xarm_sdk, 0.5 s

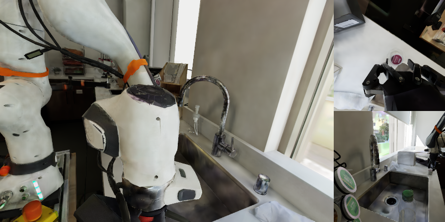R 248 -399 59, 1 0 -100, -44 90 0, 71. Camera 155 -610 452, 46 83 -32, 89 -46 7
arm.set_servo_cartesian([248.0, -398.7, 59.0, -179.8, 0.7, -154.2])
arm.set_gripper_position(687)

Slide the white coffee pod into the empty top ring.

arm.set_servo_cartesian([248.4, -403.6, 45.5, -180.1, -0.2, -153.7])
arm.set_gripper_position(309)
